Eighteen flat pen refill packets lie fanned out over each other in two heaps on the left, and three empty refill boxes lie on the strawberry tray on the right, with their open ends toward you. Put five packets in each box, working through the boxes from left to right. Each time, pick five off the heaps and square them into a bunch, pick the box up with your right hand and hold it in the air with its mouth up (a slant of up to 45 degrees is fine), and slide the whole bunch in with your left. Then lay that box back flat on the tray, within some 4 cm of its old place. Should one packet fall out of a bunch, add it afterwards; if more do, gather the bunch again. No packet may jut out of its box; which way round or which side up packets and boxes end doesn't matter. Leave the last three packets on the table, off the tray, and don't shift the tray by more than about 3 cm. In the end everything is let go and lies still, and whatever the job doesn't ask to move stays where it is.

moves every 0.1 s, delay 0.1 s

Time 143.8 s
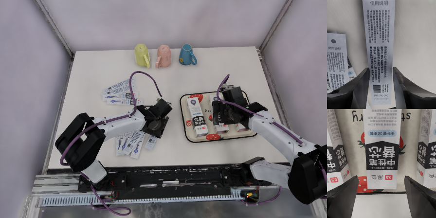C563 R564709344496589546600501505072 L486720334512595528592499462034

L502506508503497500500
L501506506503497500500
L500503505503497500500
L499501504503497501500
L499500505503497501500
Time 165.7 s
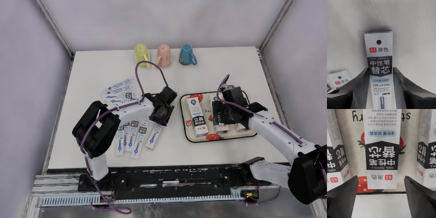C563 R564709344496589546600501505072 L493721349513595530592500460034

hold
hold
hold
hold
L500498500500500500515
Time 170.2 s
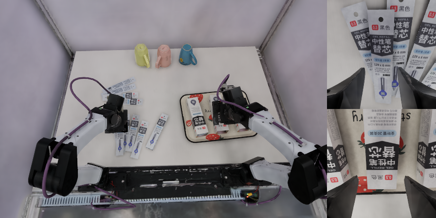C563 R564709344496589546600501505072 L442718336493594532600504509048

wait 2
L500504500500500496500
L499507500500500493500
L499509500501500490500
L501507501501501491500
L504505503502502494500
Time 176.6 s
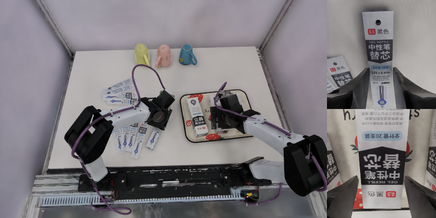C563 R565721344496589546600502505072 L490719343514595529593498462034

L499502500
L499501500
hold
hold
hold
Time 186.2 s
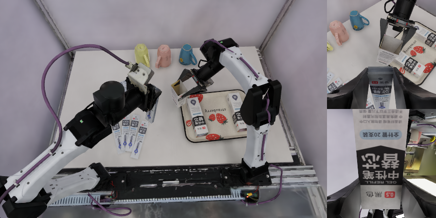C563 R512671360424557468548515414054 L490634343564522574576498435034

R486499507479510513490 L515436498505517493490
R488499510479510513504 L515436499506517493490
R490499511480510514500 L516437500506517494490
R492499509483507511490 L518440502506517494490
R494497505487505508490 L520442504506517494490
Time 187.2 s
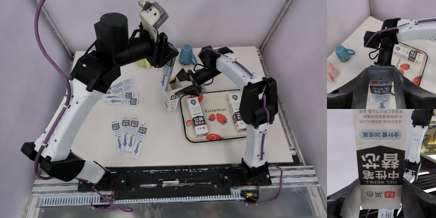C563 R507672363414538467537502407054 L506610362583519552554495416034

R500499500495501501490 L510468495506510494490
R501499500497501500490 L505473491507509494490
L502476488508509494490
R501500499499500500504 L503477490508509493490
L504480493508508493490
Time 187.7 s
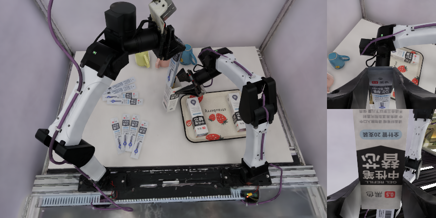C563 R507671363413536466536498407054 L510610366588518545546493412034

R501501499500500500490 L506482495508507493490
L506482496508507494490
L505480496509506494490
L504479496509506493490
R500499500501500500504 L503477495509506493490
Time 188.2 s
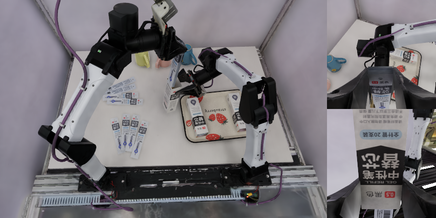C563 R507672363413535466536497407054 L512614368590518540542493410034

L502475493509505493490
R500499500501500500490 L501473492509504494490
L500473490508503494490
L500473490508503494490
R500499500501500500504 L500473490508503494490
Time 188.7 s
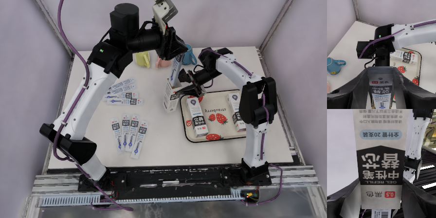C563 R507672363413535466536497407054 L513614369591517539541493409034

L500473490508503494490
R500499500501500500490 L499475490507503495490
L498478491506502496490
L497482491504501497490
R500499500501500500504 L497484492504500497490
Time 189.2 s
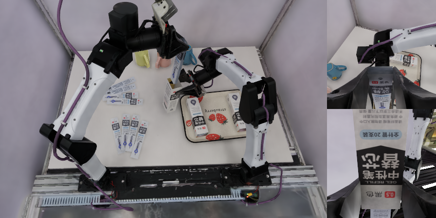C563 R507672363413535466536497407054 L513611368592513537538496408034

L497487494503500498490
R500499500501500500490 L498492497
hold
L501505503
R500499500500500500504 L501506503
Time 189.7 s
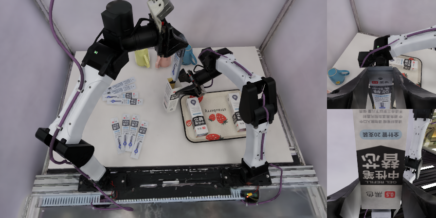C563 R507672363413535466536498407054 L512606366592509538538499407034

L501506503
R500499499500500500490 L502506503
L502506503
L501506503
R500499500500500500504 L501506503
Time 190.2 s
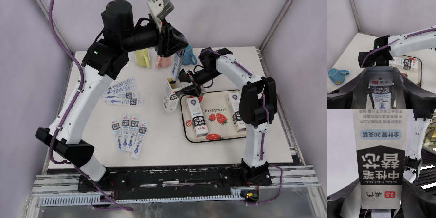C563 R507672363413535466536498407054 L512606366592509538538499407034

L501505503
R500498500500500500490 L501505502
L500503501
hold
R500498500500500500504
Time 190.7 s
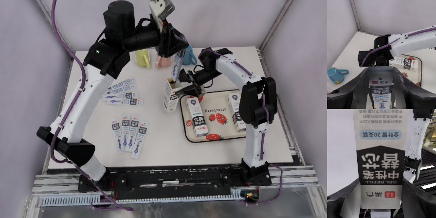C563 R507672363413535466536498407054 L513608367592510537538498407034

hold
R500498500501500500490
hold
hold
R500499500500500500504
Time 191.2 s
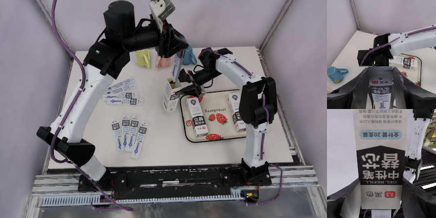C563 R507672363413535466536498407054 L513608366592510537538498407034

L501503501
R500499500500500500490 L502506501
L502510501
L501513501
R500499500500500500504 L499511500
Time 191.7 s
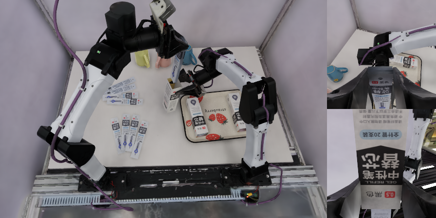C563 R507672363413535466536498407054 L513612368592513537538496408034

L497504497503500498490
R500499500500500500490 L496499496504500497490
L496497495505500497490
L497499496505500497490
R500499500501500500504 L498502497504500497490
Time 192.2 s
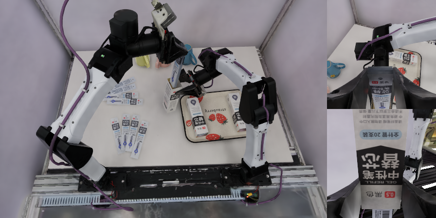C563 R507672363413535466536497407054 L513616367592514537538495408034

L498504497504500497490
R500499501501500500490 L498505497504500497490
L497505497504500497490
L497506497504500497490
R500501501500500500504 L496510497505500497490
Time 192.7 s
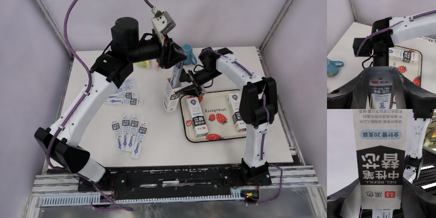C563 R507671363413535466536498407054 L513622366592514537538495408034

L495514497504500497490
R500502501500500500490 L494523497504500497490
L493528498505500497490
L493533497505501497490
R500502501500500500504 L493534497505501497490
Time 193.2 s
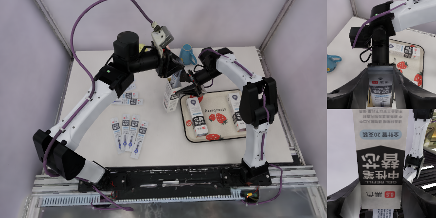C563 R507671363413535466536498407054 L511635366591515538539494408034

R500501501 L496518497505501496490
R500501500500500500490 L496513496506502496490
R500501500 L496509496506502495490
R500502500 L495513495506502496490
R500502500500500500504 L496509496505502496490
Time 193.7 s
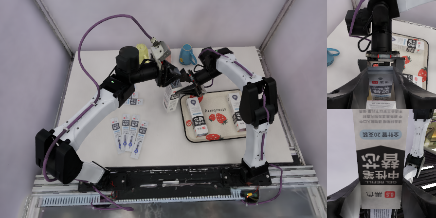C563 R507671363413536466536498407054 L509647365591515538540495408034

L497506496505502496490
R500502500500500500490 L498503496505502496490
L497505496504502497490
L497505496504502497490
R500501500500500500504 L497503496504502497490
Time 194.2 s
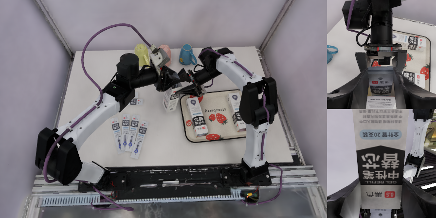C563 R507671363413536466536498407054 L509652365591513538539496408034

L496504496504502497490
R500501500499500499490 L497505495503502498490
L497504495503502498490
L497502495503502498490
R500501500499500500504 L498499495503502498490
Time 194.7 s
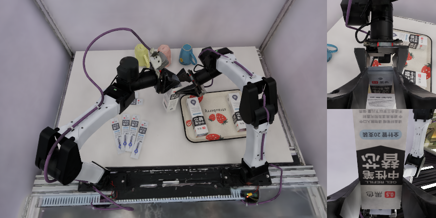C563 R507671363413536466536499407054 L509655365591513538539496408034

L498498496503502498490
R500501500499500499490 L498497496503501498490
L497497496503501498490
L497498496502501498490
R500501500500500500504 L498498496502502498490
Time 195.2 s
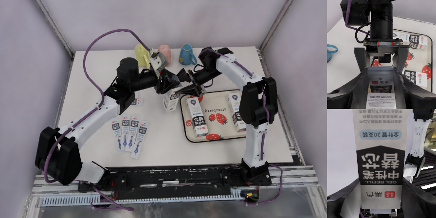C563 R507671363413536466536498407054 L508655365592512538539496408034

L499496497
R500501500500500500490 L500497498
hold
hold
R500501500500500500504 L500502500
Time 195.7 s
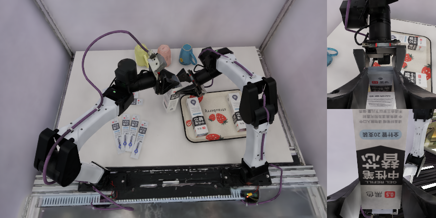C563 R507671363413536466536498407054 L508653364592509537537498407034

L500502501
R500501500500500500490 L499502501
L500502501
L500502501
hold
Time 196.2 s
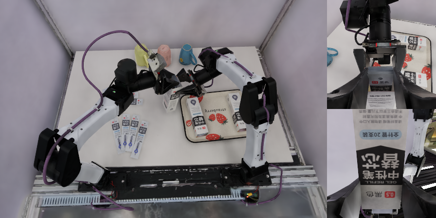C563 R507671363413536466536498407054 L508654364592509537537498407034

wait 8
L500501500499499501517
L500502500499499501517
L500502500499499501514
R500501500500500500504
R500501500500500500490
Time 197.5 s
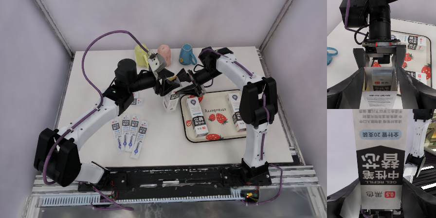C563 R507671363413536466536498407054 L508654364592510537538498407050

R500501500500500500493
R500501500499500500493
R500501500499500500493
L500498500
L500498500
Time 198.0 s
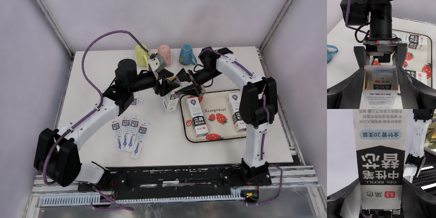C563 R507671363413536466536499407054 L508655364592511538539497408050

L500497500
L500497500
L500497500
L500498500
L500497500
L500497500
L501497500
L501497499
L501498500
L500498500
L500498500
L500498500
L500498500
L500498500
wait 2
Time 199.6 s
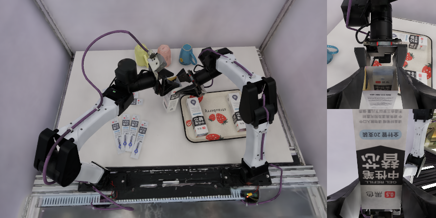C563 R507672363413536466536498407054 L508654364592511538539497408050

hold
R503496495505496496490 L500484500
R506493490511493492490 L500469500
R507491490512493491490 L500466500
R510490487517491489490 L491487493496496504500
R513491483520489487490 L483516486490492509500
R517492480524487485490 L478538483485488514500
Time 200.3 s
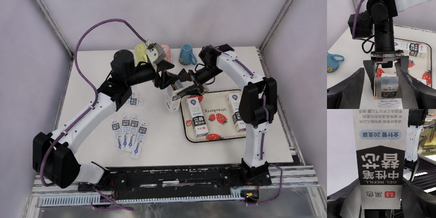C563 R509671360419545464542502409054 L506642364591509540540499408050

R520491479526485484490 L476550482483486516500
R526492478528485483490 L476560483482485518500
R530492478529484483490 L476565484481485519500
R535495479530484483490 L475566484481484519500
R538499480529484483490 L474563484482484519500
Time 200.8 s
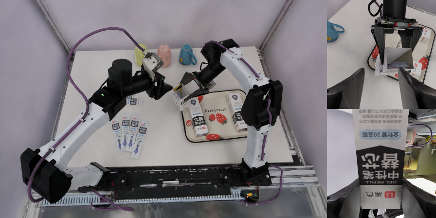C563 R517671354433566466557516419054 L499654357581529551556492417050

R543504481528484482490 L472562482482484519500
R548508483526485481490 L471561482482483518500
R551507486526484481490 L471562481482483518500
R553505488527484481490 L470562480482483518500
R554503490527484481490 L470561480482483517500
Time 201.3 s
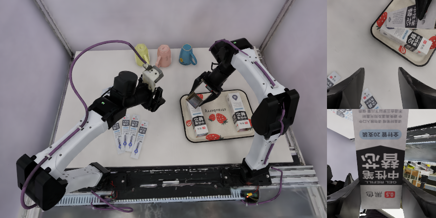C563 R531673349449583477572526435054 L491669351564552557571490430050

R555501491527484480490 L470560480483483517500
R554501494528484480490 L469559479483483517500
R553501497528484480490 L470559479483483517500
R550505500528484480490 L469558479483483517500
R548508504529484480490 L469558479483482518500
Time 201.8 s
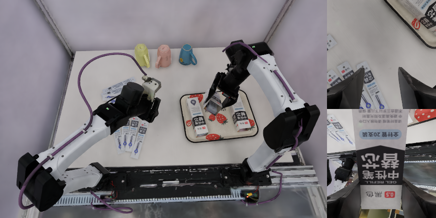C563 R549674344467594492585526455054 L483685344545570556583491445050

R544516508529483480490 L469559478483482519500
R541521511529484480490 L470561477483483519500
R536529515530484480490 L470559477483483519500
R532534519530485481490 L470556478483483518500
R524526522527489484490 L475544482487486515500
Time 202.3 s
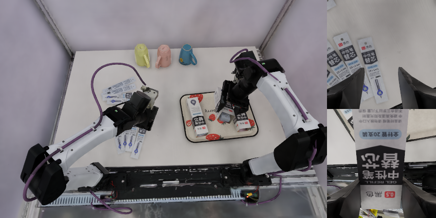C563 R561685339482598509595520477054 L476700339523585548592497462050

R519525527526490485490 L476540483488488514500
R515527530527491486490 L477538482489489514500
R514532527526490486490 L477538482488489514500
R511534526526490486490 L477540481489491514500
R509532530527490487490 L478539481491492512500
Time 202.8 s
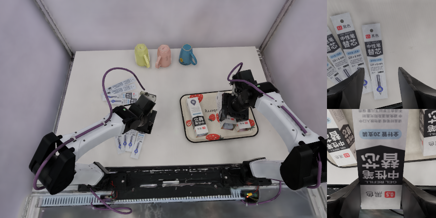C563 R567701339491597522599512490054 L472710336509591541596503473050

R507532533528491487490 L479537482492494511500
R506521533526493489490 L483531485494495509500
R504514534523496491490 L488522490496497506500
R502509535520498494490 L490516493498498505500
R502509531517499495490 L491513494498498504500
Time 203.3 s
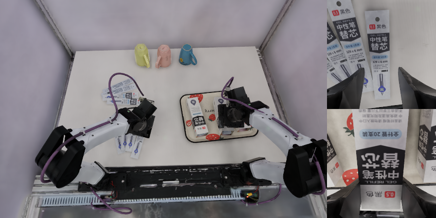C563 R568716340495594535600505500054 L470716333503593536597506477050

R502513526514499496490 L491513493498498505500
R502511523512500496490 L490513492498499505500
R502508520511500496490 L490513492498499505500
R502506517509500496490 L491512493498499505500
R502504515508500496490 L494508496498499503500
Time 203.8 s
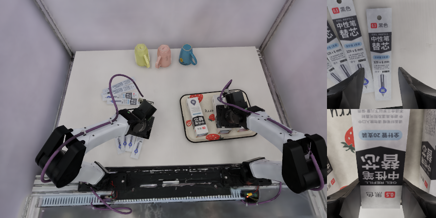C563 R568721343495591540600505500054 L468718332500594535597508478050

R500502511507499496490 L498503499
R498501508507498496490
R496501506507498496490
R494501504507497496490
R493501503506498497490
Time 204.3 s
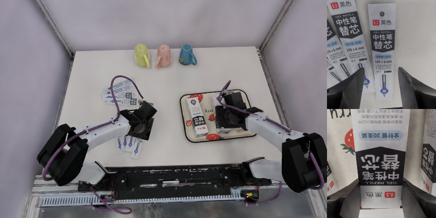C563 R567722343497591542600503502054 L467719332498594534597510478050

R492501502506498498490
R493501502505498499490
R494502502504499500490
R495502502503500500519
R495502502503500500519
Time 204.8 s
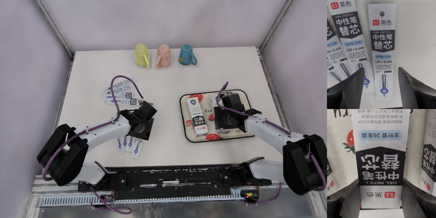C563 R567722343497590544600501504056 L467719332498594534597510478050

R495501503503500500517
R497498507505500500500
R498496509505501499500
R500497508505501499500
R501496507504501499500
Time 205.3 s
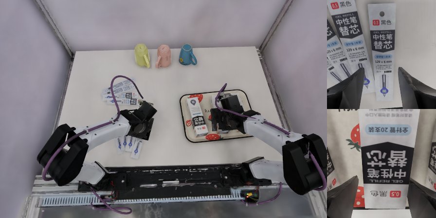C563 R565723342495590543600503506072 L467719332498594534597510478050

R502497506503501499500
R503498503
R503499501
R502499500
hold
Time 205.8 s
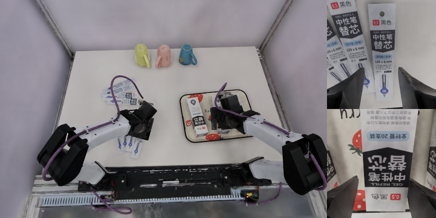C563 R565722344496589546600502505072 L467719332498594534597510478050

hold
hold
L500504499
L500507499
L501510499500500499500
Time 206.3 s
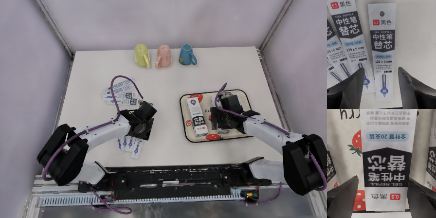C563 R565722344496589546600502505072 L467720331498594534597510478050

L502509501
L503510502
L503510502
L503510502
L502509502
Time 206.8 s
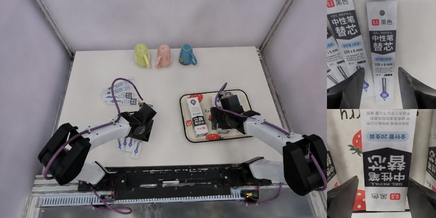C563 R565722344496588546600502505072 L467723331498594534597509478050

L503506502
L503504501
L503503501
L502503500
L501503500
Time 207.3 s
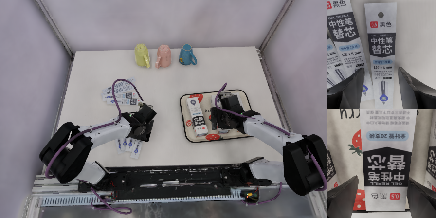C563 R565722344496589546600502505072 L467724332499594535597509478050

L501503500
L501502500
hold
hold
L501501500500500499479
L501501500500500499479
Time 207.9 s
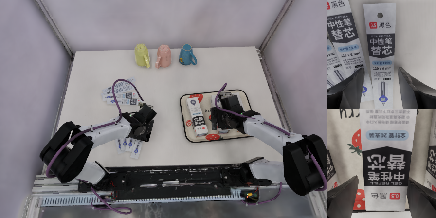C563 R565722343496589546600502505072 L468724332500594534597508478044

L500501500500500500485
L498501499500500501495
L498500499500500501495
L498501499500499501495
L498501499500499501505
L498501500
L498501500
L498501500
hold
L498500500
L498500500
L498500500
R500485500 L498482499
R500470500 L498462499
R499458501 L507456501499504500500
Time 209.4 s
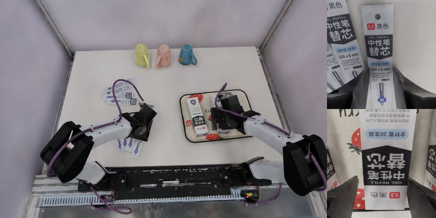C563 R566721342497590544600501505072 L467724330499595533597509478034

R497449507 L518452507501508497500
R510455507501499500500 L530464509500512496500
R523465503499498500500 L536477504498515497500
R537477501498496499500 L544486504497517498500
R542482502499494499500 L548492505497517497500
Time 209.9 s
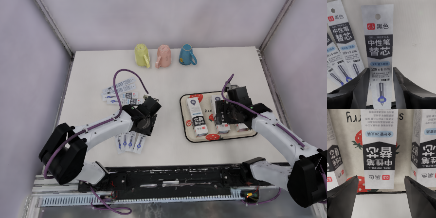C563 R571707344497589546600502503072 L476713335504594533595506470034

R541487505500491500500 L549496507498517496500
R537490508501490500500 L546498507499516495500
R524490510502490501500 L536495507500513495500
R517496511503489501500 L531497508501512494500
R513501511503490501500 L527498508501512493500
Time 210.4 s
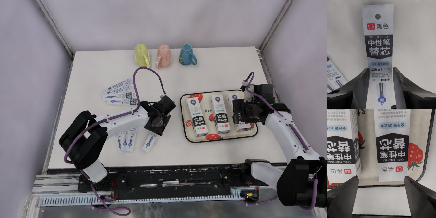C563 R586707344495590543600502507072 L488717336508596528590505456034

R513504512503492501500 L526500508502511493500
R512505512503494501500 L525499507502511493500
R506504511503495501500 L522498507502508493500
R501502509503496501500 L519498506502507494500
R499500507503497501500 L517499505502505495500
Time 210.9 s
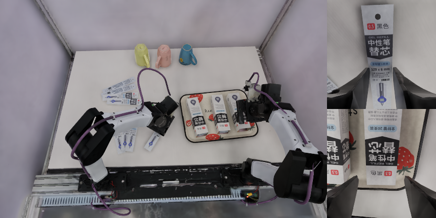C563 R590709346493590544599502513072 L491721338512595527587503450034

R499500506502498501500 L514500504502504495500
R499500505 L513501503502504496500
R499500505 L512502502501504496500
R499500505 L511502501501504497500
R500501503 L510500500501504497500
